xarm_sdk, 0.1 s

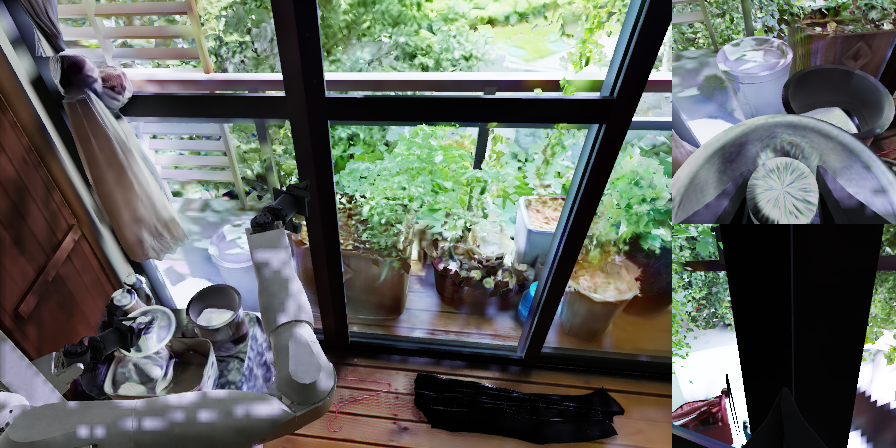R 789 -460 912, 95 -31 -4, 32 95 3, 0. L 493 18 595, 88 -27 -39, -30 -95 0, 40. Camera -215 -782 1713, 72 18 -67, 18 -98 -7
right.set_servo_cartesian([789.0, -460.3, 912.4, 137.1, 87.3, 118.7])
right.set_gripper_position(0)
left.set_servo_cartesian([493.2, 18.3, 594.6, -179.3, -67.3, -18.0])
left.set_gripper_position(375)

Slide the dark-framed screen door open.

right.set_servo_cartesian([798.6, -467.6, 915.0, -23.8, 89.8, -42.1])
left.set_servo_cartesian([493.1, 18.2, 594.5, -179.3, -67.3, -18.0])
left.set_gripper_position(0)
